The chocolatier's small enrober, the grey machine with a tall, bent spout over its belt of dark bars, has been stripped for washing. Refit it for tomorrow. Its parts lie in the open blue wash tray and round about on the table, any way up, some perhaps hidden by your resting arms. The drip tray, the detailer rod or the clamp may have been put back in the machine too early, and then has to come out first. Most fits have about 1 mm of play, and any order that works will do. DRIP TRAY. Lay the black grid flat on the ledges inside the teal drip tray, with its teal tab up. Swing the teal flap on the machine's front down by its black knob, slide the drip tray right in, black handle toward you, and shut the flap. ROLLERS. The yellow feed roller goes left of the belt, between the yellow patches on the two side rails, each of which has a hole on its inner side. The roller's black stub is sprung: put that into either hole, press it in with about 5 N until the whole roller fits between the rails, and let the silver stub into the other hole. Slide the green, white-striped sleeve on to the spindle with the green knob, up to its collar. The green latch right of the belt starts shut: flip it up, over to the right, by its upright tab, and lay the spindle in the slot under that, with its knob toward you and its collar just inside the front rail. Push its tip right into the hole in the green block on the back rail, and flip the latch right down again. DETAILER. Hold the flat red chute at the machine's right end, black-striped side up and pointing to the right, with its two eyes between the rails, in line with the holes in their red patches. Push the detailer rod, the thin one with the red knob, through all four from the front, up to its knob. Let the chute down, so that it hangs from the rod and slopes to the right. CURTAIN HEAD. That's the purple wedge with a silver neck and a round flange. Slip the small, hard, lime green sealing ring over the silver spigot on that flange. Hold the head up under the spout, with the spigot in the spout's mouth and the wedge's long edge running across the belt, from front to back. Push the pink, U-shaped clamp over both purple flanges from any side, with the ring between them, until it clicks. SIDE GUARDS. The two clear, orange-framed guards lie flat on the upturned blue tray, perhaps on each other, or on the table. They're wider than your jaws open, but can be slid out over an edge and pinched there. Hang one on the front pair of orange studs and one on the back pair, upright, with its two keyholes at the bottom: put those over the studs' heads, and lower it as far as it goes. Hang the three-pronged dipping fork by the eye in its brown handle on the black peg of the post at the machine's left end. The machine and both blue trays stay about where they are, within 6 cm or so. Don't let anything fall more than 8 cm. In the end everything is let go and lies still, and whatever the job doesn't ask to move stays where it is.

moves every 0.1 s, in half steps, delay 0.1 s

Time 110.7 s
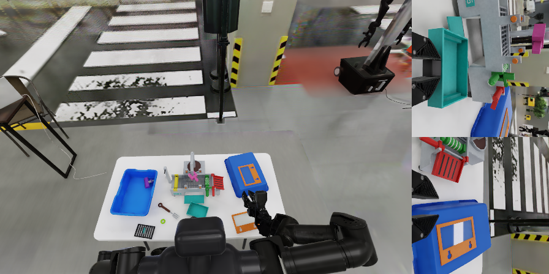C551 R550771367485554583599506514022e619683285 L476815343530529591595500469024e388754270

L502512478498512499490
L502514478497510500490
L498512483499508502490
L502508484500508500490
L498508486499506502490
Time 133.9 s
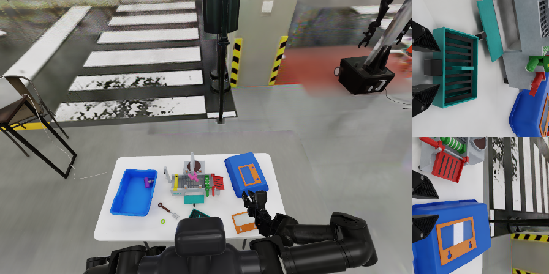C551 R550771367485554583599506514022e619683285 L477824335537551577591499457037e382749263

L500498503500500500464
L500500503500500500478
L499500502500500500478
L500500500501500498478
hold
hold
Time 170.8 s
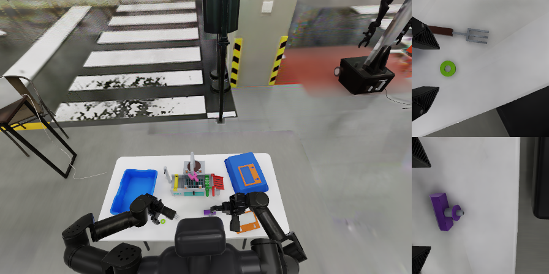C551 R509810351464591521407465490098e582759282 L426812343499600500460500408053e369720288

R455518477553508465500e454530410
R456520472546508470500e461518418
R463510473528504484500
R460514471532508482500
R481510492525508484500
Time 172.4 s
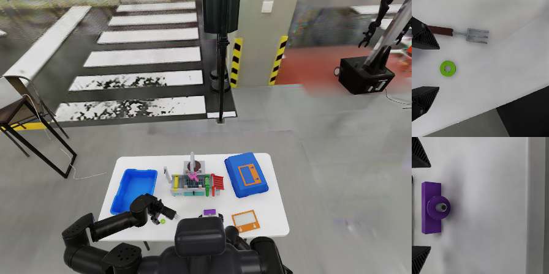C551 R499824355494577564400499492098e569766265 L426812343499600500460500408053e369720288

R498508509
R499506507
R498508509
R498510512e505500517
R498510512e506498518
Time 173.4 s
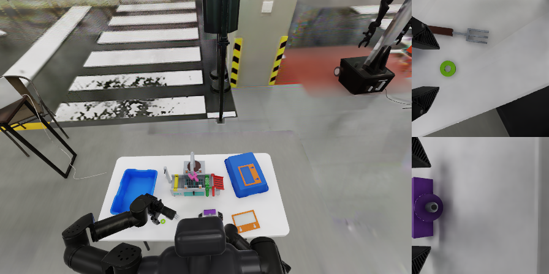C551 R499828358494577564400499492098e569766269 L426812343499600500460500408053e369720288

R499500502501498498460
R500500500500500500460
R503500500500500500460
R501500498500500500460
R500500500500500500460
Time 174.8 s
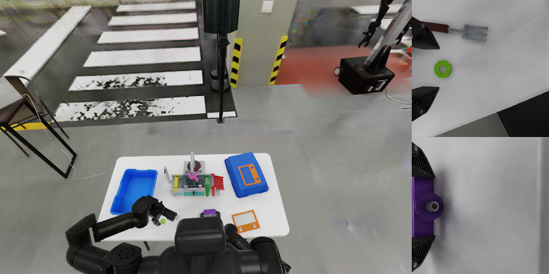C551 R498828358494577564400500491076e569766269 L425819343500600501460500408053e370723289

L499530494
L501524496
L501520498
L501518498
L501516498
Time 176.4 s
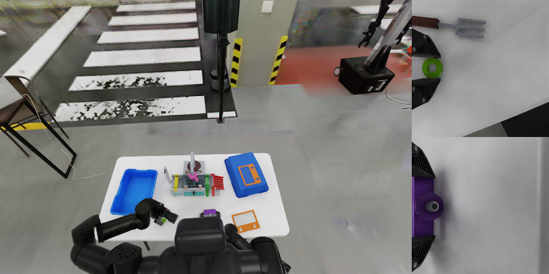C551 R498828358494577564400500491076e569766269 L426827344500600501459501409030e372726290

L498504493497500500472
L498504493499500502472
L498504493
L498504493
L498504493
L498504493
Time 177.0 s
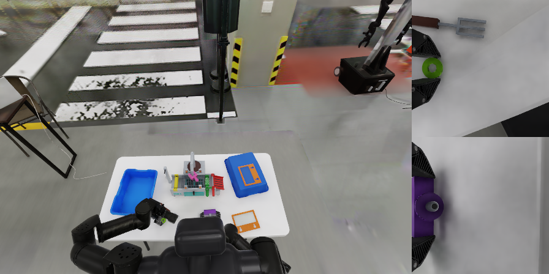C551 R498828358494577564400500491076e569766269 L426827344499600501459501409030e372726290

L499504494
L499504494
L498504493
L498504493
R500466500 L499504494
R500432500 L499504494
R495406506499502504490 L498504493
R494398508497504508490 L498504493
R493386512496506512490 L499504494
R496382512492508514490e481504541 L499504494
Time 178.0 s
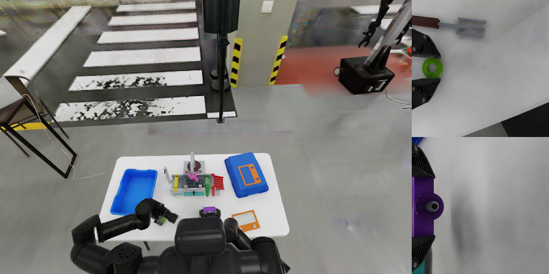C551 R497804356492581558400494495076e566766275 L426827344499600501459501409030e372725290

R494380513492510514490e478502557 L501472496498502499490
R494378518492510514490 L504438495500504497490
R487380513488510518490 L521418512505520491490
R490382515485512519490e618402683 L538418520508534486490
R492384514483514515490e640340713 L551422523514550483490
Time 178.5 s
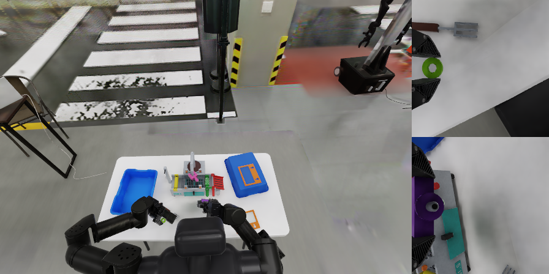C551 R494776357483587547403477507076e569756296 L432813342507600501442505418030e369720289

R491380508478516515490e593334679 L564424522516560480490
R493380509472520519490e548354633 L567424525519564482490
R489390517475522519490 L567422528522566485490
R483422509471522520490 L569422529526566490490
R483440512468524521490 L572422529531566494490e517502534
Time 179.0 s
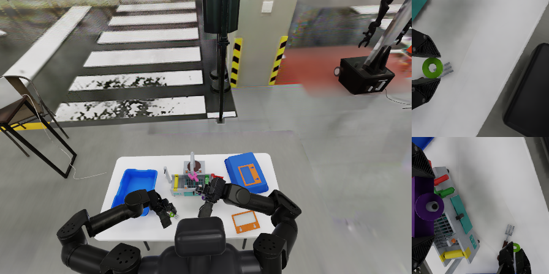C551 R491753357474593526411467530076e582733323 L447797345522597507411523462030e369715292

R484470510464526517490e493468525 L573422527532566498490e520506539
R483492512462526516490e495478516 L573424524536564500490
R484526510463524514490 L576422527540562504490
R484548508463524511490 L577420525543560506490
R486576502463522509490e500514490 L577420522547556509490
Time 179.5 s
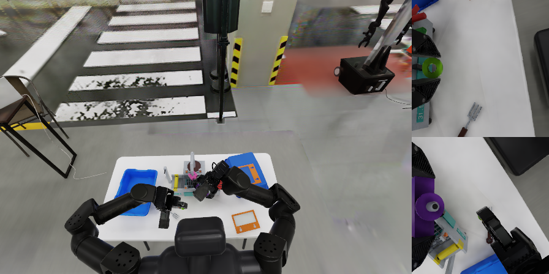C551 R486755359464593501425471560076e580731326 L466779350529593523406523526030e375714303

R486592502467520507490e507510488 L577418522550554511490
R495608503470518502490 L579418519553552514490
R494614501470516502490 L579418519556550513490
R497572498482508501490 L548450510533528506490e529498531
R499528494493502499490e503500500 L519474508511508499490e511504509
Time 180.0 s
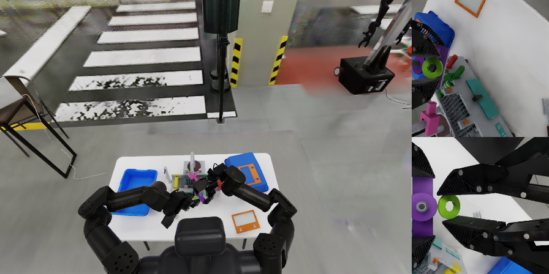C551 R483778359459589483436484575076e579736323 L483761355534582547424494565030e384711315

Re505490504 L502494501
R505498504 L502494501
L502496501
L500496503
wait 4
L506502502493498509490
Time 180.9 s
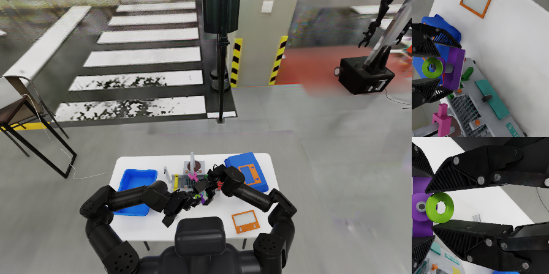C551 R483778359458589483436484575076e579736323 L483761355534582547424494565030e386711317

L511506506485498516490
L512504507490500510490
L502502507
L499508502
L500510503
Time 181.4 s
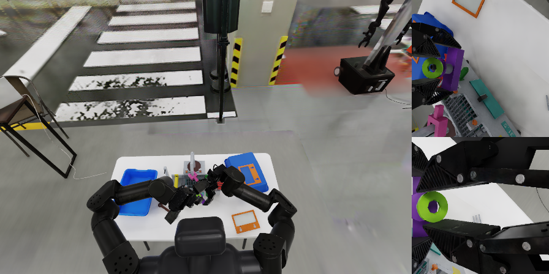C551 R483778359458589483436484575076e579736323 L484762356528586542424493565030e391710321

L502512501
L502512501
L502514501
L500512503
L499512502
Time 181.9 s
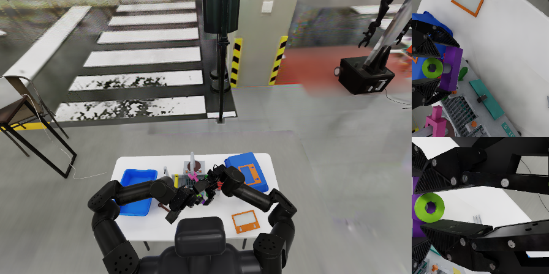C551 R484778359459590483436485576076e579736323 L485764357528586542424493565030e391711321

L499514502
R497498498 L497512500
R497496498 L496512499
R496496499 L496510499
R496496499 L496510499
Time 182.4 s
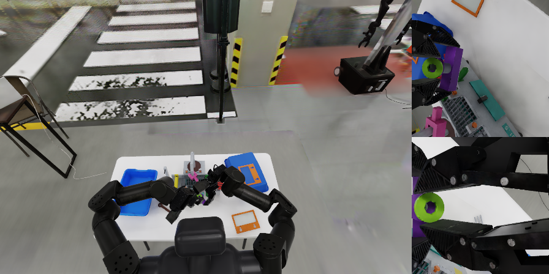C551 R484779359459590483437485576076e579736323 L485764357529586542425493565030e391711321

R496494499 L496510499
R496496499 L496510499
R496496499 L496510499
R497496498 L496510499
R497496498 L497498498500500500490
R496496499 L498484496500502497490
L501486498501502496490
R505504504 L505490504504502495490
R506506502 L506496505
R506506502 L505498504
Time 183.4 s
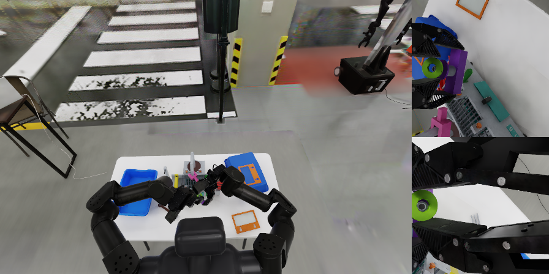C551 R482777359458589483436484575076e579736323 L486762357532585543425494566030e390711321

R504506501
R503504500
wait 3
L499504502
L499508502
L499512502
L497512500
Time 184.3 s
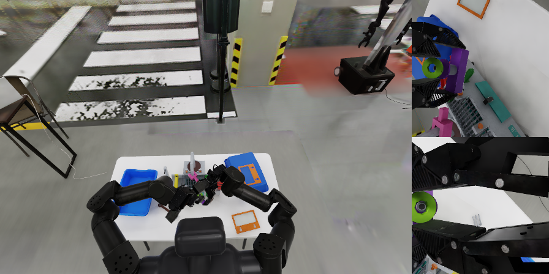C551 R483778359458589484436484575076e579736323 L486762358532584543425494566030e390711321

L497512500
L497512500
L497508500
L497504500
hold
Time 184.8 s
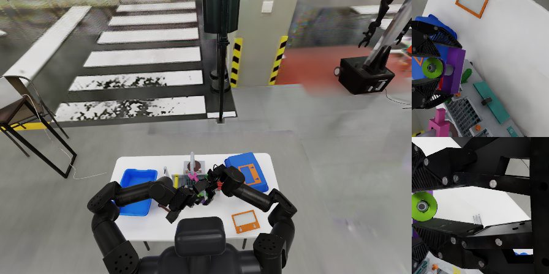C551 R483778359458589484436484575076e579736323 L486764358532584543425494566030e390712320

hold
hold
L497502500499498502514
L500502500499498502512
L500502500500500500510
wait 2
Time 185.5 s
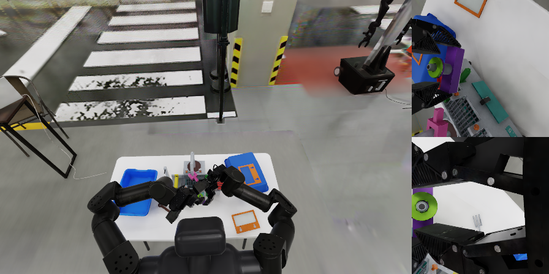C551 R483778359458589484436484575076e579736323 L486765358531585543425494566040e390711320

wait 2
L496484492
L490470484
L484452482
L479444478
L489464488
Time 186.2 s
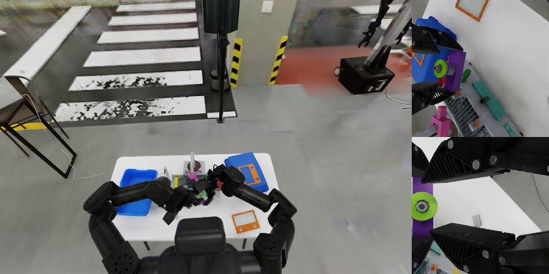C551 R483778359458589484436484575076e579736323 L483757353531585542425495566040e388709319

L497488500
hold
hold
R540504514497516500490 L503460487500484500500
R580508528493530499490 L505418474501470498500
R604512536491538498490 L512404472504466498500
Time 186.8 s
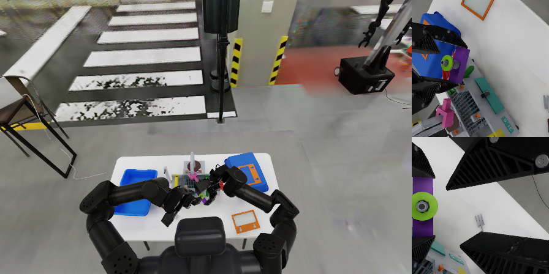C551 R494779362456589486447487584076e586735319 L482745350524585547415495553040e388704320

R599510533493538499490 L511408480504460498500
R599512533493538499490 L513424490502452497500
R598512531492536501490 L513436500504446498500e554432535
R599512533490536500490 L513464510501446498500e553406527
R500500500500500500490 L500500500500500500500
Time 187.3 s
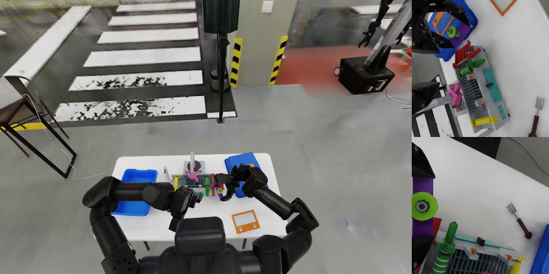C551 R516781370453588494474493596076e597733310 L481736350512584552405494531040e392698324

R500500500500500500490 L500500500500500500500
R508500499 L505496491501494498500
R526504513500508497490 L505498491
L501500496
hold
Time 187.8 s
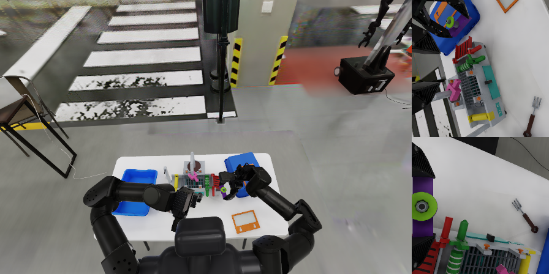C551 R516780370453588493474493596076e599732308 L481735349512584553405494530040e393699325

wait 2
R522504507497508500490 L501522541500490500500
R544508515496518499490 L503546584500480500500
R565510524496526499490 L504562592498470499500
R568508523496526499490 L504564588498462499500e535500520
R567508522494524498490 L504564575498454499500e546494526
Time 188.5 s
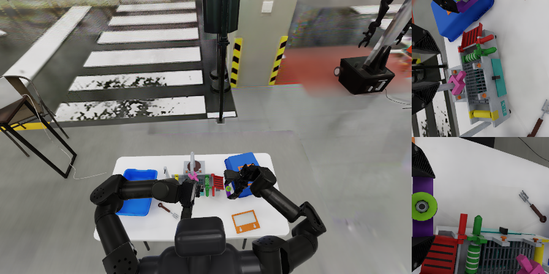C551 R527782373453588498489496599076e602731305 L483746367502584554401496510040e399703328

R558508520496522499490 L501556570503450502500
R534504512497512500490 L507556549502448501500
R513502503 L509556537501446498500
L510552526501448498500e574486526
L508548519500448500500e581456526
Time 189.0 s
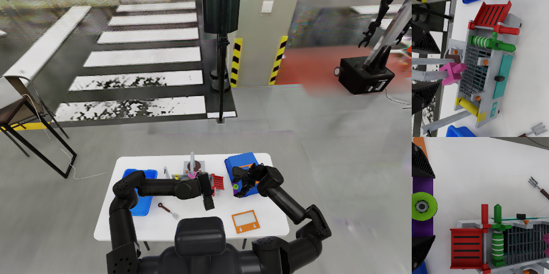C551 R534783376453588500498498600076e604729303 L484760380476583550408497460040e415704334

L504536521504446501500
L505536519504446501500
L503522510502470501500
L501504506502494501500
L498498503
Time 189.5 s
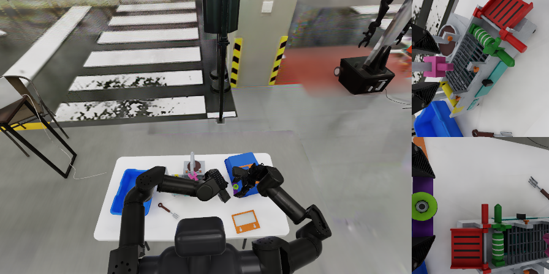C551 R534783376453588500498499600076e604729303 L485766383461583541426499433040e431699337

hold
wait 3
L488522511505500504500
L481540521508500506500
L483536512503498505500
L490528510502500504500e514486501
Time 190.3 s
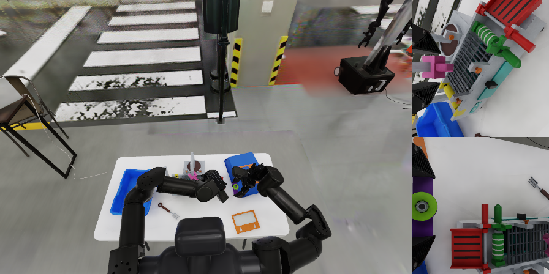C551 R534783376453588500498499600076e604729303 L482772386459580543426499432040e432700337

L492526514505500504500e516480502
L486520514506500505500
L490518510
L492516507
L492514507
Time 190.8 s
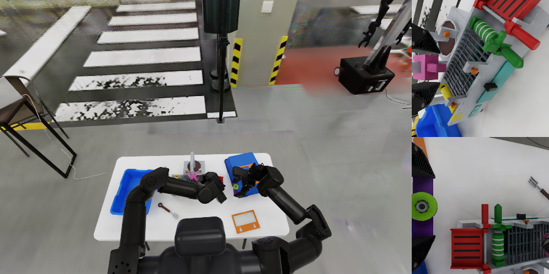C551 R534783376453588500498499600076e604729303 L480777389458578546426500433040e433699337

L492514507e507492501
L492514507e509490502
L494510508
L496508505
L500506500
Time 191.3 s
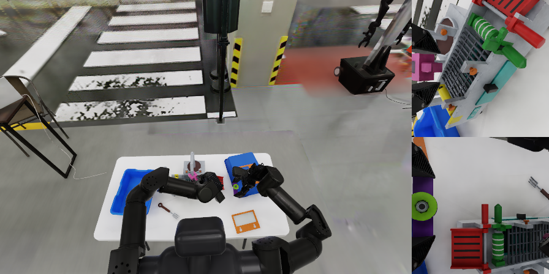C551 R534783376453588500498499600076e604729303 L478779391458578546426500432040e433699338

hold
L501502498500500500460
L501502498500500500460
L501502498500500500470
L501502498499500502488
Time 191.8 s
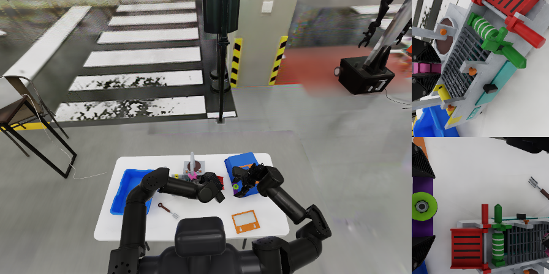C551 R534783376453588500498499600076e604729303 L478780391458578546426500432014e433699338

L500502500499500502487
L500500500500500500487
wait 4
L506500492
L511502486
L519504476
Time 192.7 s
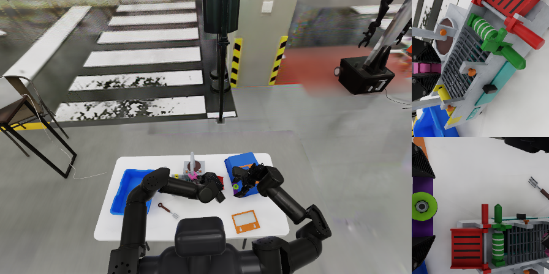C551 R534783376453588500498499600076e604729303 L480780389458578546426500432014e435700337

L520504475
L518504481
L514502486
L512500489
L512500492e511500499
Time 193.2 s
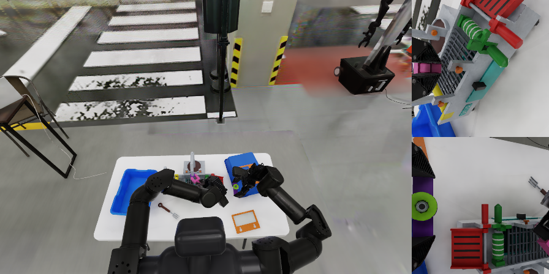C551 R534783376453588500498499600076e604729303 L483781384457578545427499432014e438701337

L512500492
L512500489
L513500490
L511500493
L506498499
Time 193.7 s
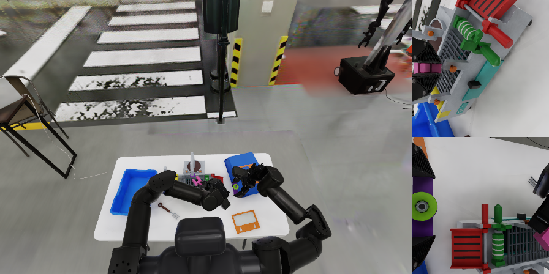C551 R534783376453588500498499600076e604729303 L485781382457578545426499432014e439702337

L503496502
L503496502
L503496502
L503496502
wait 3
L481482482488526498490
L461464462477554497490
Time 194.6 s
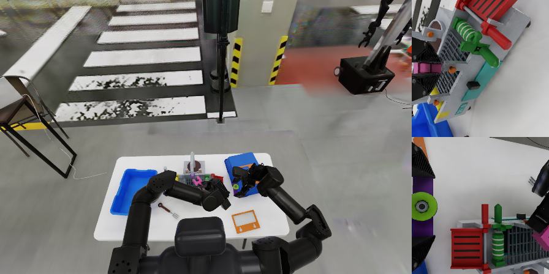C551 R534783376453588500498499600076e603730303 L485781380461580546421497439014e432700336

R457486494499500507490 L446456465475562496490
R412474486500500513490 L450460470479564494490
R386474483502498517490 L446470481484562495490
R386482483501498518490 L446476488487564494490e386444441
R387496482501498518490 L444484497489564494490
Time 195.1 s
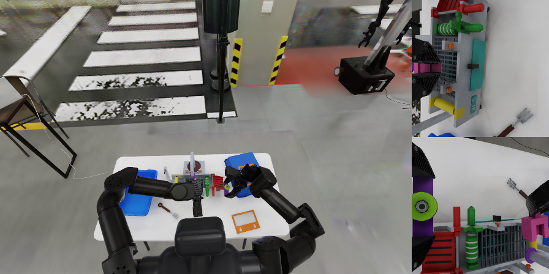C551 R515780373444583500499499600076e597736306 L474773373494590544400494498014e401688328

R387504482501498518490 L438488504494564495490
R389518479499498517490 L436496513499564494490
R391524480499500517490 L435502520502562494490
R395536481498500516490 L436512526505562494490
R397544479499498514490 L437518534509562492490e452528457
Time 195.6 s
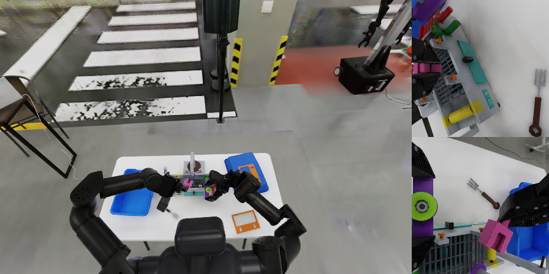C551 R486783369431572501499498600076e584747308 L460773375526589537418500558014e383683314

R398554483499498514490 L441526540510558490490e457540461
R440534488498500509490 L462520526508532493490
R445540492498500509490 L460526527508536493490
R460524502501500506490 L481516518505530494490
R482516491 L474516507
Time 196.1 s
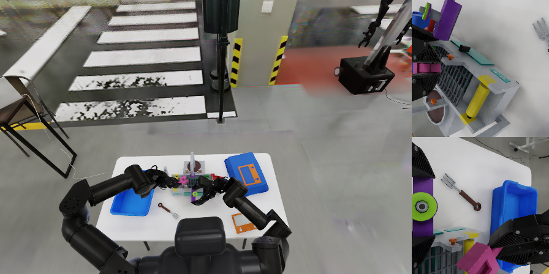C551 R468793366425566499498498600076e574754306 L449779383544585530446499584014e376688308

hold
hold
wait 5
R498500519
R496502540
R497500552
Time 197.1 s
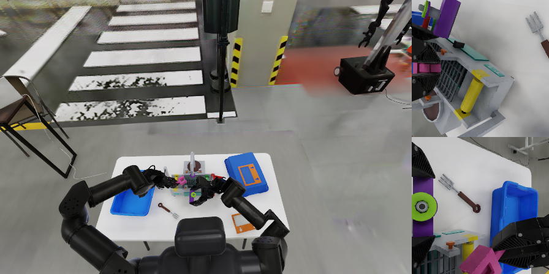C551 R468793371425566500498498600076e571754308 L449779383545584529447499585014e375688307

R500500551499500502490
R500500551
R500500551
R500498551
R499500550
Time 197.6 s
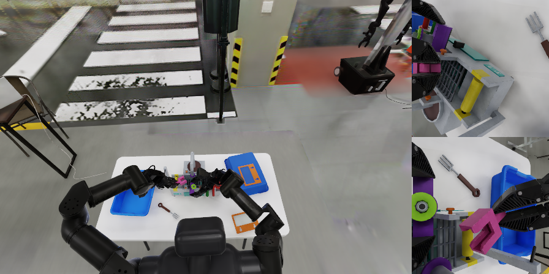C551 R468793383424565499498499600076e565751316 L449779383545584529447499585014e375688307

R499500550500500497490
R500500546
R499498530
R505502522500500487490 L506500502
R505504522500500477490 L511498506
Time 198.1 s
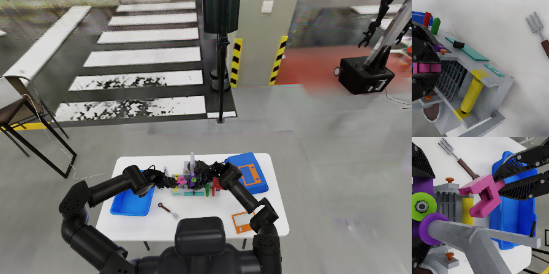C551 R468794393429571499498499600076e560745323 L450779383545584529447499585014e376688308

R499496517502500484490 L511498506
R501498511501500486490e495470526 L511498509
R507504508499500482490e492466529 L513500510
R507498513502498478490 L515500510
R504500508501500486490 L511500506
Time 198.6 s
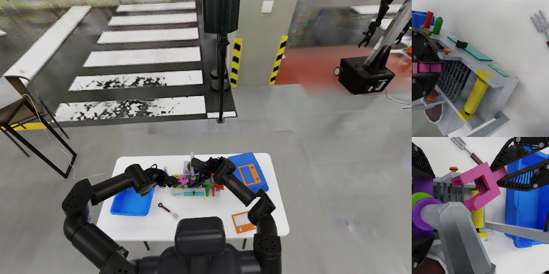C551 R469794396440580499498499600076e556739329 L452779385545584529447499585014e377688310

R501500506501500486490 L511498506
R508502506501500480490 L513498510
R503498505500498477490 L515498510
R503500505501500486490 L508500506
L503500502
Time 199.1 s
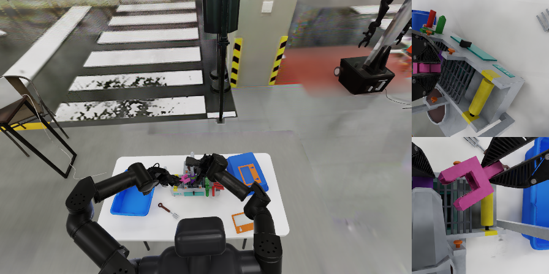C551 R470794398453588500497499600076e552734333 L454779386545584529447499585014e379688312

hold
hold
hold
R503498500 L504500501
R502494497501500496490 L509502502500500503490
R500490497 L509502502
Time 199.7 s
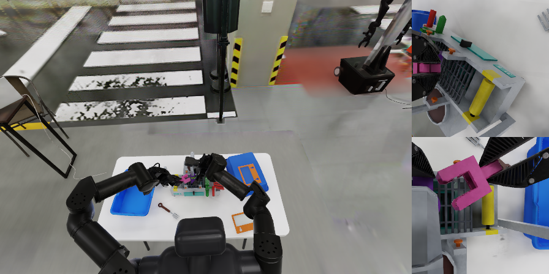C551 R471794398455589500498499600076e551733334 L456779387544585529447498585014e380688313

R496486499 L506500502
R497486500
R497486500 L502500501
R497488500
R498488499e508484509
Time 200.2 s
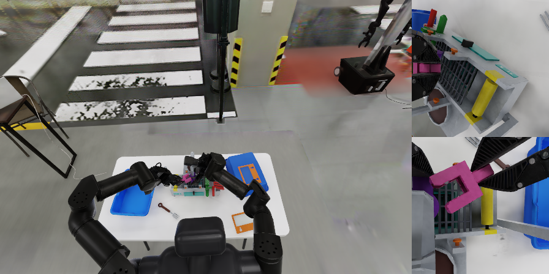C551 R470791398455589500498499600076e551731335 L456779387544585529447498585014e381688314

R500492500e509486507
R502496501
hold
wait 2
R500498500 L505500504
R500496500 L509500507499500502490
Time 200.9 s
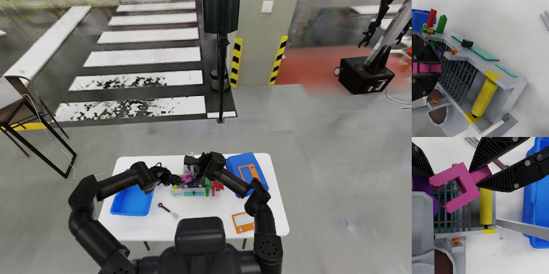C551 R470790398455589500498498600076e552730335 L457779387544585529447498585014e382688314

L511500506
L511500506
L511502506
L511500506
L509500507
